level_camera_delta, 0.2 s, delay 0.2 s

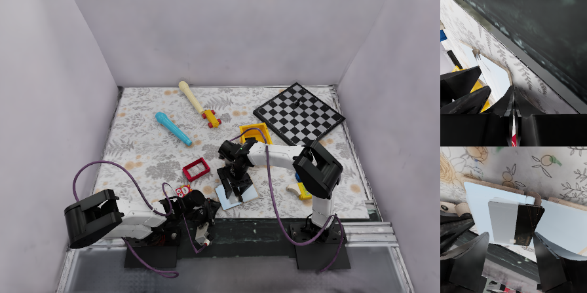R 49 928 357, -26 96 -13, 87 29 40, 60. L -13 942 306, 73 67 12, -66 74 -10, 0. Camera 953, 0 85 53, 100 1 0

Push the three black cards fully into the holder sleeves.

R506495501497499504499 L499502499499500501500
